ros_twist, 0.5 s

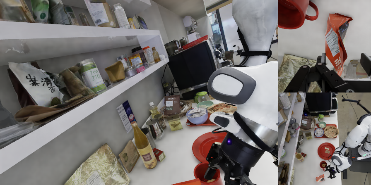R 482 341 161, 58 27 -77, -50 86 -7, 64. Camera 391 630 548, 57 -80 -21, -80 -48 -36

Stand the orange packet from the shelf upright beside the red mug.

twist: {linear: {x: 0.002, y: 0.001, z: -0.001}, angular: {x: 0.00, y: 0.00, z: 0.00}}
gripper: {position: 0.064}
